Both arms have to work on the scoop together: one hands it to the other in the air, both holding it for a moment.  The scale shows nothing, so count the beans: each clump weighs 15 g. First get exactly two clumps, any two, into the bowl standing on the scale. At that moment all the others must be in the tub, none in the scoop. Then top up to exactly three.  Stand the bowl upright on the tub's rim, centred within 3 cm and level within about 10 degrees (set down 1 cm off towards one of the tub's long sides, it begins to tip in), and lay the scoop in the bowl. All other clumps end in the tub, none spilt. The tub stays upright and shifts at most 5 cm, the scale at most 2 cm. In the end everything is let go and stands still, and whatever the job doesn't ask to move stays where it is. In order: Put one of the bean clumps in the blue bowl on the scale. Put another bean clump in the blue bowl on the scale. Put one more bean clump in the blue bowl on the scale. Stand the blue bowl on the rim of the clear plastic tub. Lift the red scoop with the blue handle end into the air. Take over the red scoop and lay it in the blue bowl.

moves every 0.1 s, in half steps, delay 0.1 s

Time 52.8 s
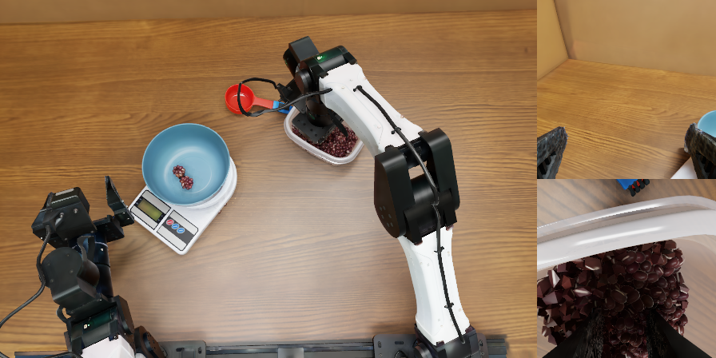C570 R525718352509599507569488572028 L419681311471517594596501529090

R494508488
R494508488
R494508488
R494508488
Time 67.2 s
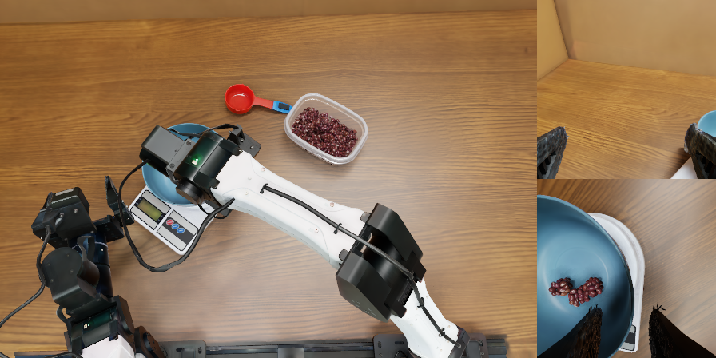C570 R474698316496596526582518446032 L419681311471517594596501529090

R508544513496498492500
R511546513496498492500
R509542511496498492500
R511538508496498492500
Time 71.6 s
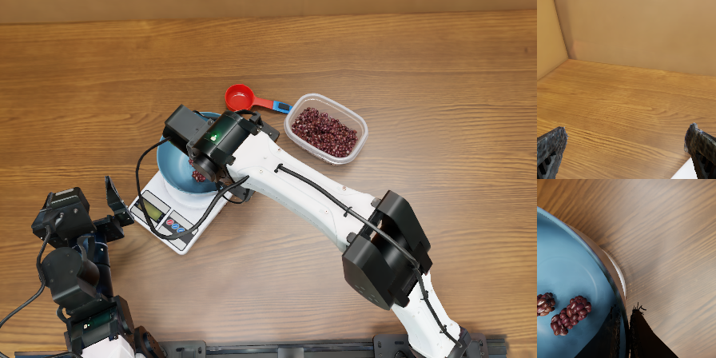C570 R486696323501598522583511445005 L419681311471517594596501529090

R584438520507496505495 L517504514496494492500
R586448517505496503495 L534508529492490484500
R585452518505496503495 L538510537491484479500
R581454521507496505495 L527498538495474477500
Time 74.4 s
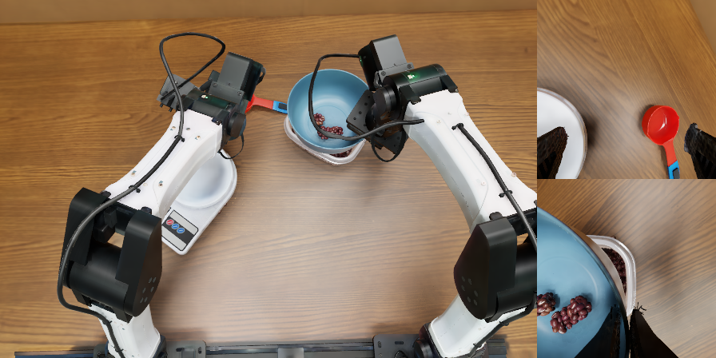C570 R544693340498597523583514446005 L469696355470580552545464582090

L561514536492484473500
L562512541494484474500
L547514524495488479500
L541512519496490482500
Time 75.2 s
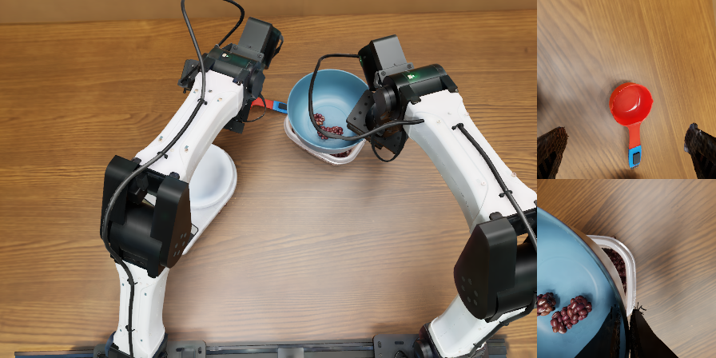C570 R544693340498597523583514446005 L480698365480588542527463589090

L530512509497496490500
L530510509496496492500
L529512508496496492500
L527512507496496492500
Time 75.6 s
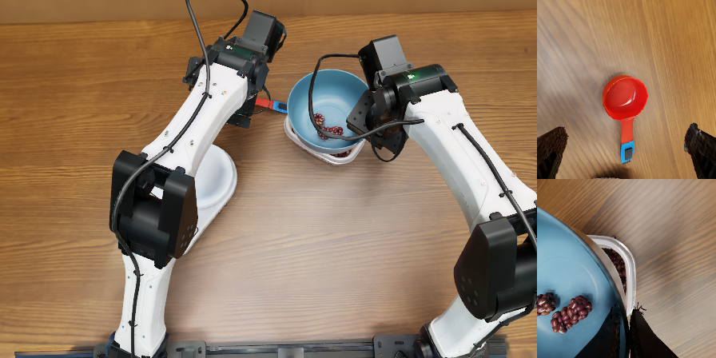C570 R544693340498597523583514446005 L483699367483590541523463590090

L522512501496498495500
L517510500
L516508499
L514508498
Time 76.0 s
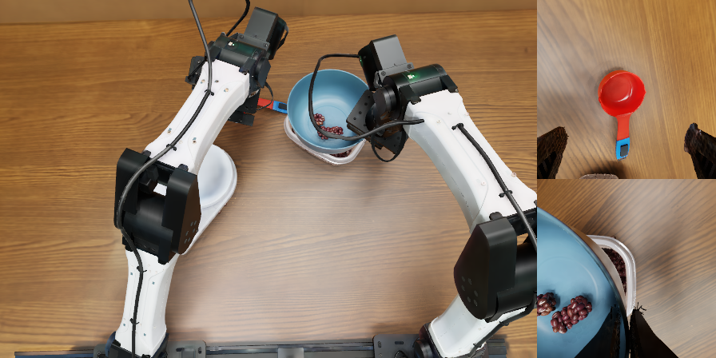C570 R544693340498597523583514446005 L484699368485590540520463591090

L514510498
L511510498
L507506497
hold
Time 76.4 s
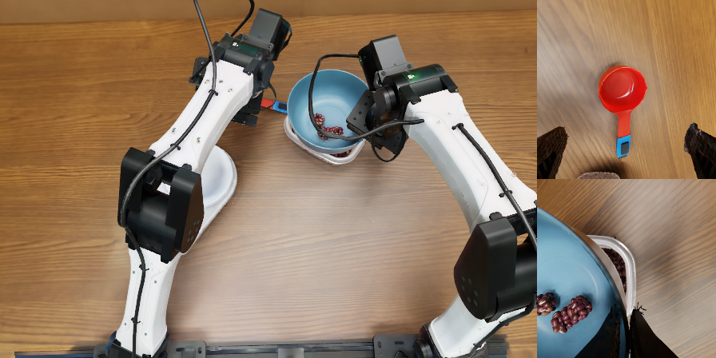C570 R544693340498597523583514446005 L486700368485591539520464591090

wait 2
R498506503
R495510507
R497512508
R499518504
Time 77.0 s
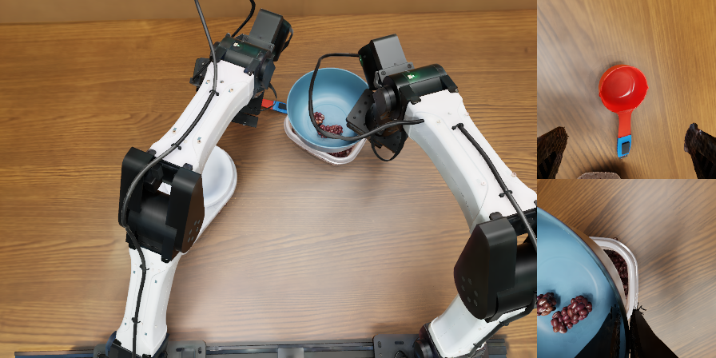C570 R544693341498597524583515447005 L486701367485591539520464591090

R498524503
R499526502
R501528498
R501526498
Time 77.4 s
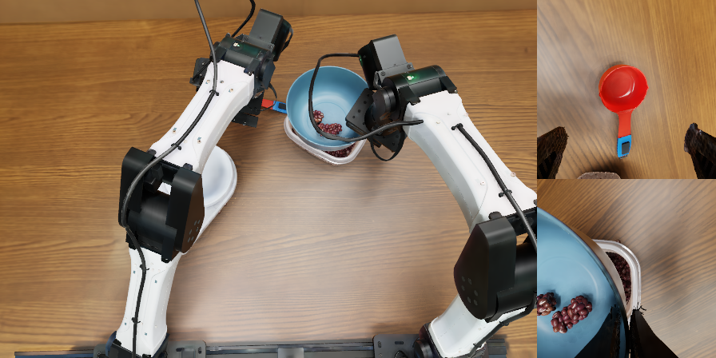C570 R544693342498597526583516447005 L486701367485591539520464591090

R501528498
R501528498
R501528498
R501528496
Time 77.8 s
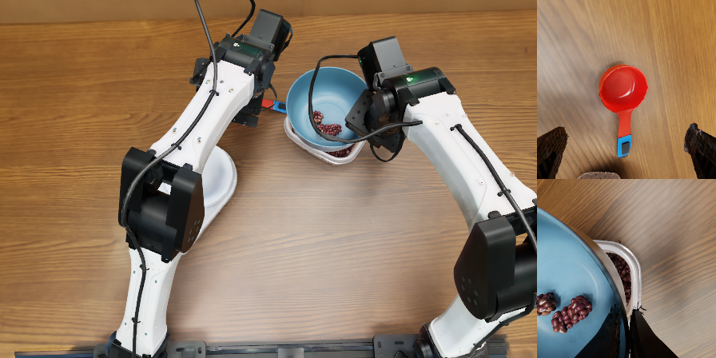C570 R544694342498597526583516447005 L486701367485591539520464591090

R502528497
R502526497
R501526498
R501524498
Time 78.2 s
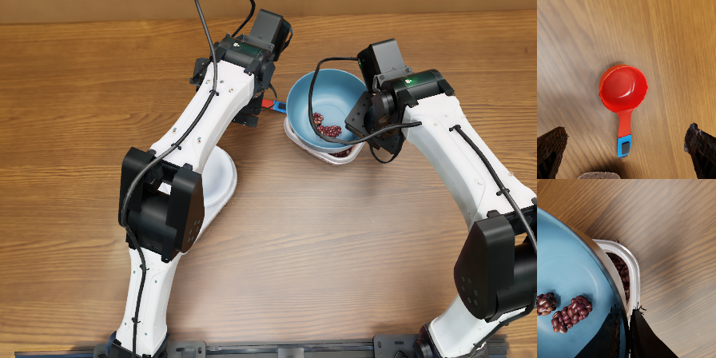C570 R544695342498597526583516447005 L486701367485591539520464591090

R501524498
R502522497
R501522498
R501522498
R501522498
R501520498
R500516497
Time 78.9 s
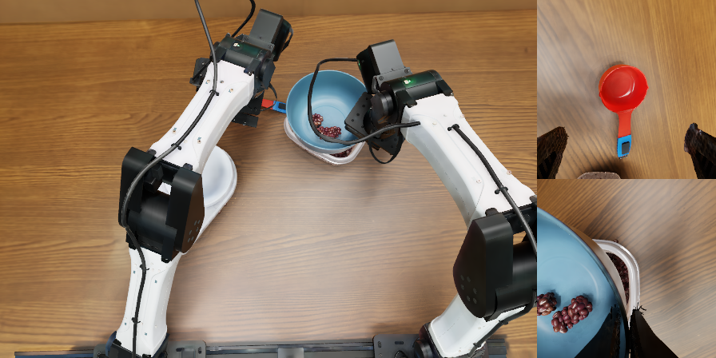C570 R544696342498597525583516447005 L486701367485591539520464591090

R500500500500500500495
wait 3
R500500500500500500540 L495518511493502490500
R498500499500500500540 L491534520485502480500
R500500500500500500526 L491550530478504469500
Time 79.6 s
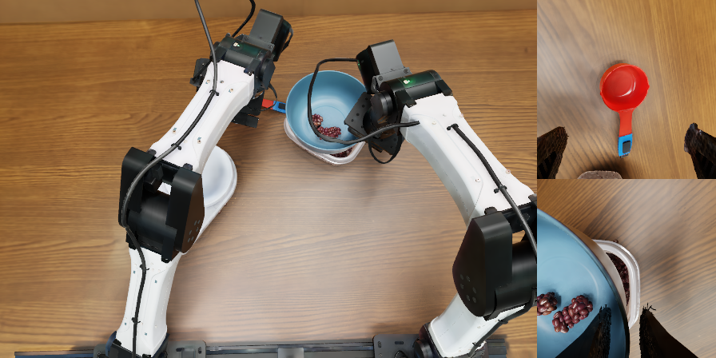C570 R544696342498597525583516447031 L486701367487592538520465592090

L481570538473506466500
R500478493 L484578533474506472500
R501458488 L497572525480508476500
R502444487 L506558519486508482500
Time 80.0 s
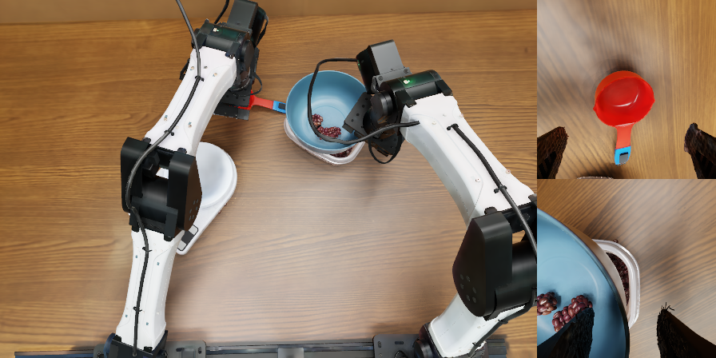C570 R544696341498597523583515446044 L483709372499596526515474595090

R497440500508500503500 L508538513490506486500
R497434505510500503500 L501534513494504491500
R497432500510500503500 L495534514495502494500
R497430500512500504500 L491538513493500495500
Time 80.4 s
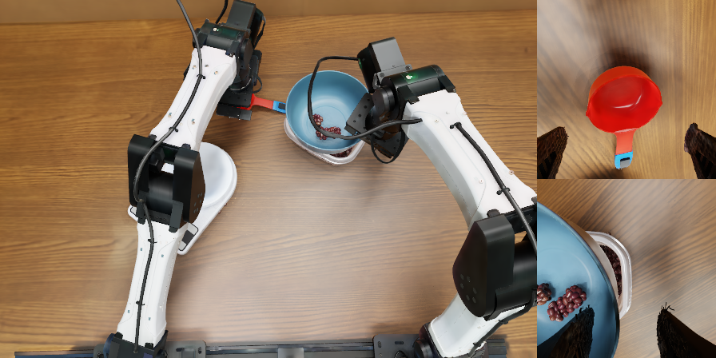C570 R545693339499598520583512446044 L485713373505597522517477596090

R496432502512500504500 L490540510492500497500
R496436502512500504500 L489540509494500498500
R496440502512500504500 L490534510
R496440499510500503500 L489534509494500498500
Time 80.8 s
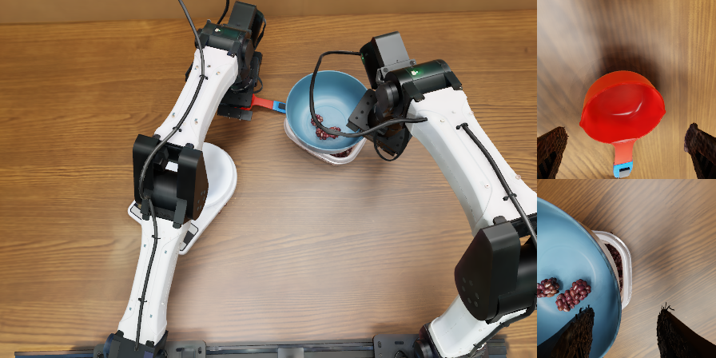C570 R545690339499598521583513446044 L485717374504598520517480596090

R496438499510500503500 L490534510
R496442502512498504500 L490532510
R495450504512498504500 L488528506
R496456502510498503500 L488522506
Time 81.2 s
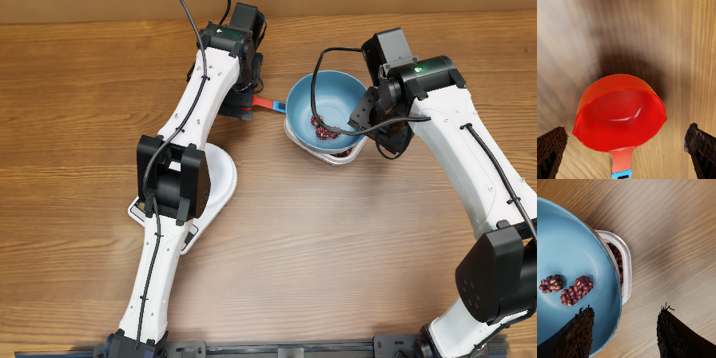C570 R545687338499598521583513445044 L485718375504598520517480597090

R496458502510498503500 L489520505
R496458502510498503500 L488520504
R497458500510498503500 L488520504
R496462502509498501500 L489520502
